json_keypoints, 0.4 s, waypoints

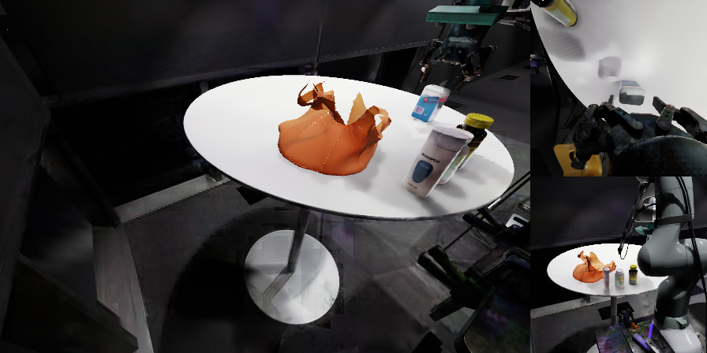R 544 -227 98, 0 0 -100, 100 -7 0, 88. Camera 289 524 253, 64 -44 -62, -54 -84 4
{"arm": {"points": [544.2, -227.7, 217.8, 490.2, -223.6, 98.0, 597.6, -231.2, 97.7]}}

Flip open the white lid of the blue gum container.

{"arm": {"points": [543.4, -226.1, 218.1, 509.2, -223.9, 98.2, 576.7, -229.2, 97.9]}}
